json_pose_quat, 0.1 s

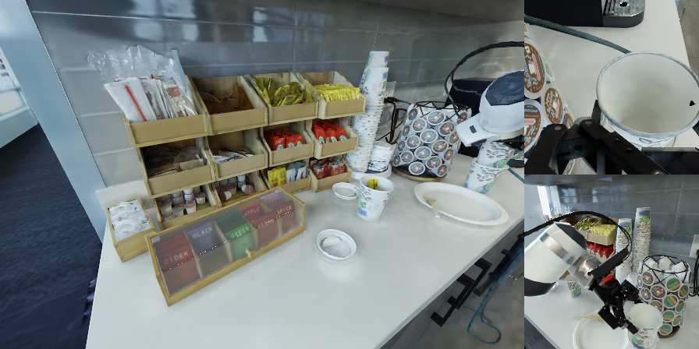R 297 -473 173, -13 -82 -56, -98 19 -4, 80. Camera 378 476 418, 63 -62 -47, -71 -71 -2
{"arm": {"position": [0.297, -0.473, 0.173], "rotation": [0.351, 0.553, -0.687, 0.314], "gripper": 0.080}}

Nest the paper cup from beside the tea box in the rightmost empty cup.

{"arm": {"position": [0.298, -0.473, 0.154], "rotation": [0.352, 0.552, -0.688, 0.314]}}
